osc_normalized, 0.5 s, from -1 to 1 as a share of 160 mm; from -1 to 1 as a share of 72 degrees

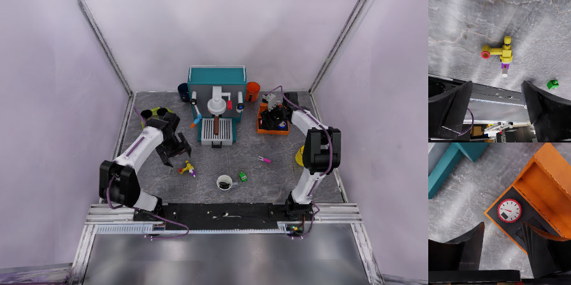R 445 -239 83, 49 46 -74, 66 -75 -3, 63. L 218 198 116, 6 -8 -99, 49 -86 10, 83. Camera -171 29 951, 50 1 -87, 0 -100 -1

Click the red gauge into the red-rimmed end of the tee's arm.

[0.003, -0.001, -0.001, 0.004, -0.002, 0.003, -0.49, 0.000, 0.000, 0.000, 0.000, 0.000, 0.000, -1.00]
